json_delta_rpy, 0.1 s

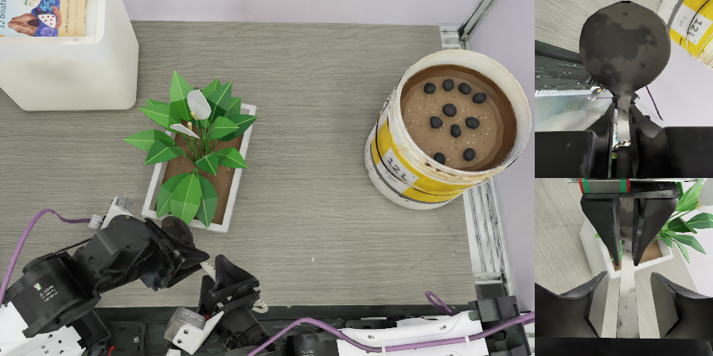R 102 54 260, 74 62 -24, 60 -46 66, 46. L 129 81 251, 38 -57 -73, 59 -46 66, 11. Camera 3 0 1054, 31 -4 -95, -1 -100 4

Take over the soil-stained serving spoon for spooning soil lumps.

{"right": {"position": {"x": 0.5, "y": 0.1, "z": -0.1}, "rotation": {"roll": -0.2, "pitch": 0.0, "yaw": -0.1}}, "left": {"grip": 0.00}}
